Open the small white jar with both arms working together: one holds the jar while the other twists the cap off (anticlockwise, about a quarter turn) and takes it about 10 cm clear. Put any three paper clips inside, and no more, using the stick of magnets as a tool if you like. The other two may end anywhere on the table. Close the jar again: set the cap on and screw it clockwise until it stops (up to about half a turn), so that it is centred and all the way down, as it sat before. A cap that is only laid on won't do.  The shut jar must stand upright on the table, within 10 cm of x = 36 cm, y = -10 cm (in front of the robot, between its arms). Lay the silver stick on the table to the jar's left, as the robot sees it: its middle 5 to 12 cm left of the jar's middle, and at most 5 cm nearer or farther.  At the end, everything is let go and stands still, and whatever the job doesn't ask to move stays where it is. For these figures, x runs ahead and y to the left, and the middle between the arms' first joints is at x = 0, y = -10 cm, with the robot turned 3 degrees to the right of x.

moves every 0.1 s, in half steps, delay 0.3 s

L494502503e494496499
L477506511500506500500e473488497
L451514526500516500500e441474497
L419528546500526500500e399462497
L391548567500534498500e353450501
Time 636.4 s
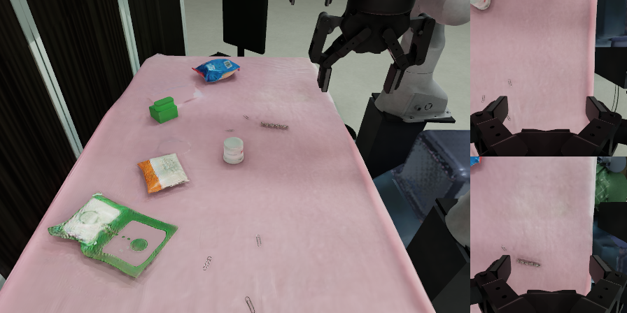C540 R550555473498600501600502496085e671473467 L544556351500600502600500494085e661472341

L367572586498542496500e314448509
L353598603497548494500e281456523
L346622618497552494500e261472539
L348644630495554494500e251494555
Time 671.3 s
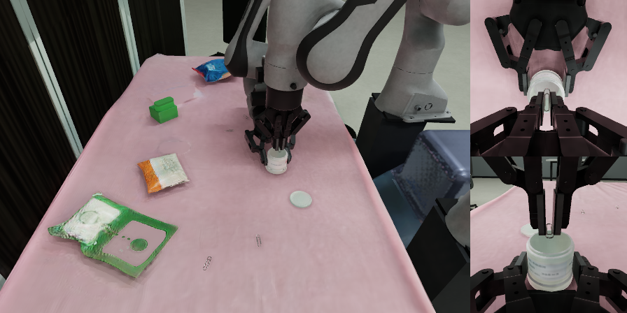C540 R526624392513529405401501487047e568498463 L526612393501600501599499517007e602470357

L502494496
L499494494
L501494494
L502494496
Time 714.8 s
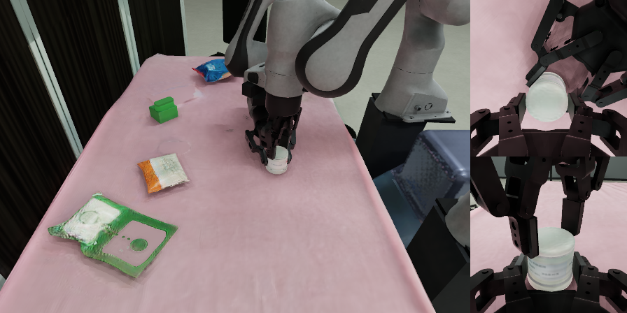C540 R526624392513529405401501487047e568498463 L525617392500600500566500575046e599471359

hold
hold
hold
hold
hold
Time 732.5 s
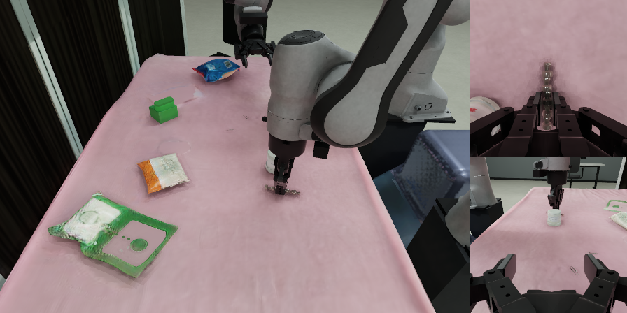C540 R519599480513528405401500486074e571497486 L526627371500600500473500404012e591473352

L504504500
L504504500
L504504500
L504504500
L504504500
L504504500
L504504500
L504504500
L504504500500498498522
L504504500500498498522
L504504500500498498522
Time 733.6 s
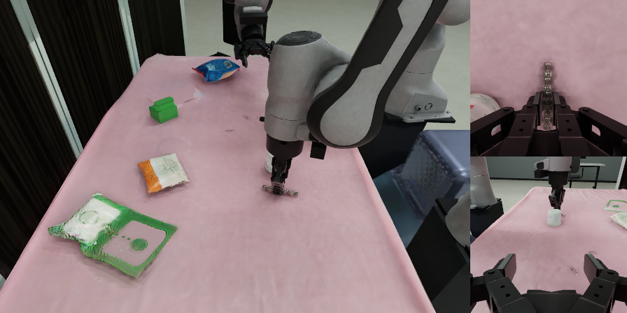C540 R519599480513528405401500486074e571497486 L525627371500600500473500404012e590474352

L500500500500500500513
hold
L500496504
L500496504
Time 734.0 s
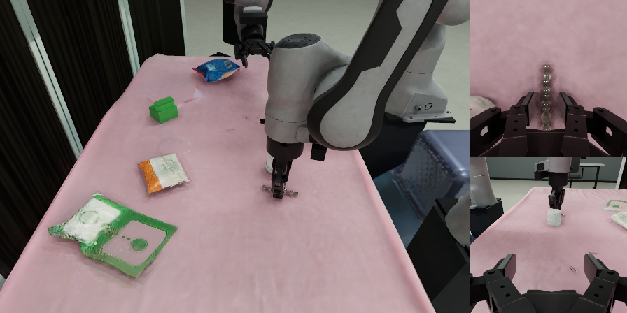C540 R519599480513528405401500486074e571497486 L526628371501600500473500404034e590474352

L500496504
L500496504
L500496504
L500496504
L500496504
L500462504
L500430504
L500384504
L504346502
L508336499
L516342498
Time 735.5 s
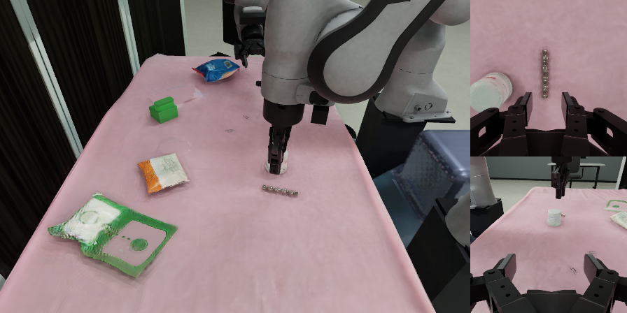C540 R519599480513528405401500486074e571497486 L523604371499600498474498404034e608467349

L525484503504502496500
L525488503504502496500
L523488503504502496500
L523488503504502496500
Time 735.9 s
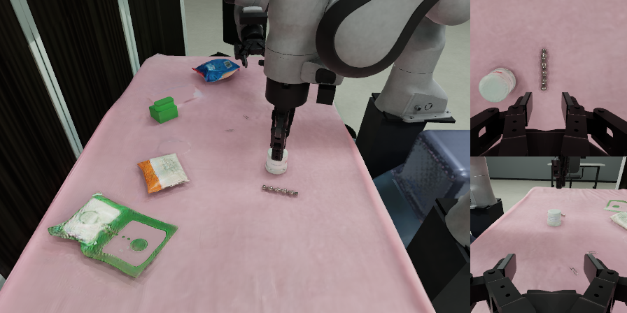C540 R519599480513528405401500486074e571497486 L523599371498600498474497404034e614466347

L521488504
L514488500
L510490499
L504494498
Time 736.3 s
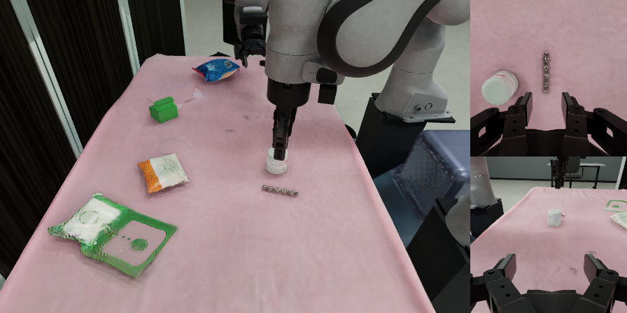C540 R519599480513528405401500486074e571497486 L524599371500600499474499404034e615466347

hold
hold
L498504500
L498504500
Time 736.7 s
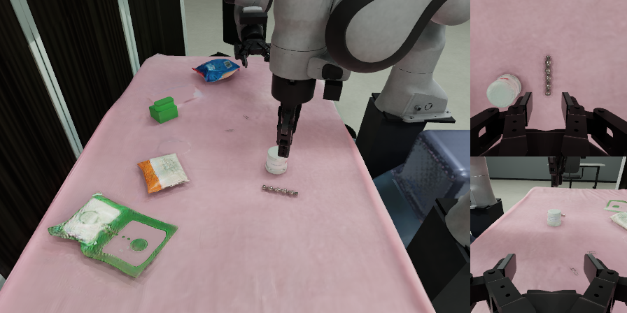C540 R519599480513528405401500486074e571497486 L526597371500600499473499404034e618465347

L496504500
L496504500
L496504500
L496504500
L496504500
L496504502
L496502502
L496502502
L494500503
L494498503
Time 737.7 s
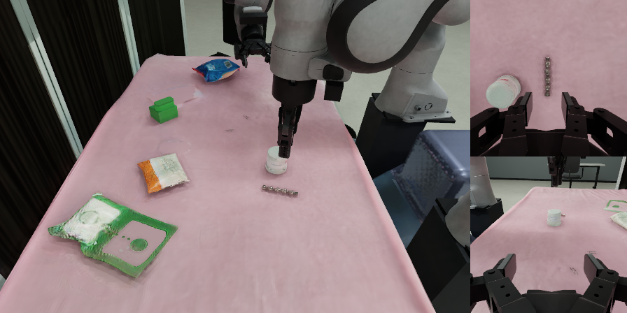C540 R519599480513528405401500486074e571497486 L526597371501600499473499404034e618465347

L494498503
L496500500
hold
hold
hold
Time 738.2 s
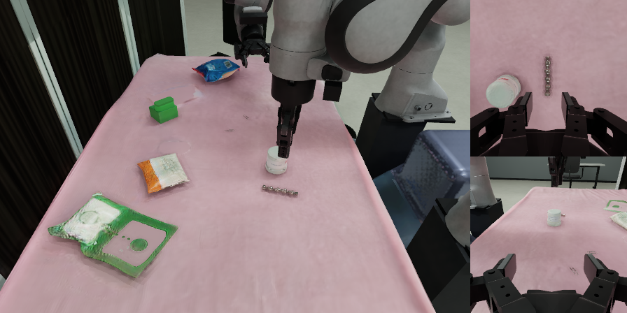C540 R519599480513528405401500486074e571497486 L526597371501600499473499404034e617465347

hold
hold
hold
hold
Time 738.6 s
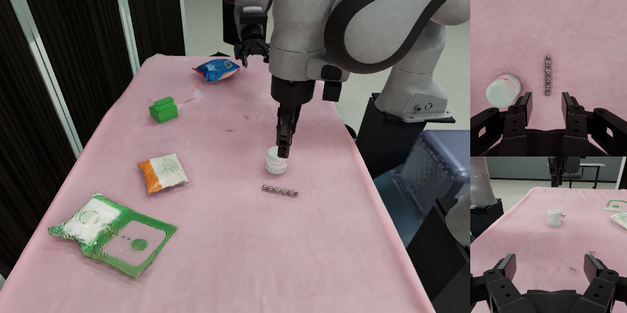C540 R519599480513528405401500486074e571497486 L526598371501600499473500404034e617465347

hold
hold
hold
hold
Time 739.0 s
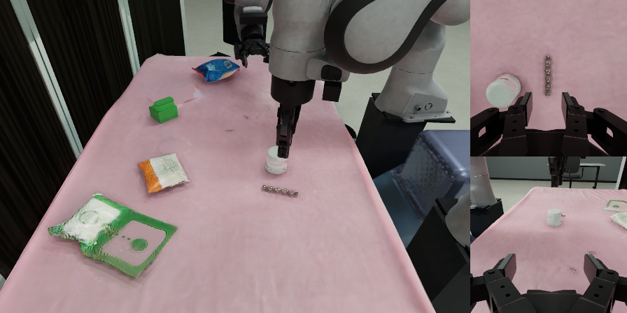C540 R519599480513528405401500486074e571497486 L526598371501600499473500404034e617465347

hold
hold
hold
hold
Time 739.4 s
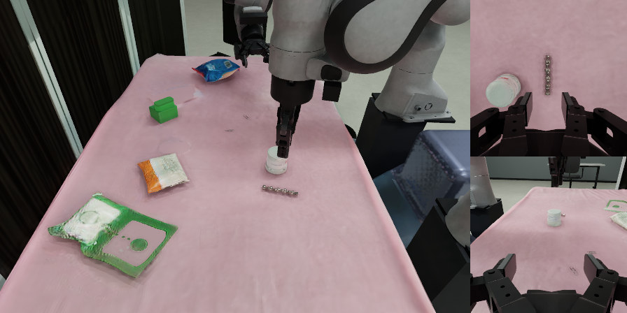C540 R519599480513528405401500486074e571497486 L526598371500600499473500404034e617465347

done
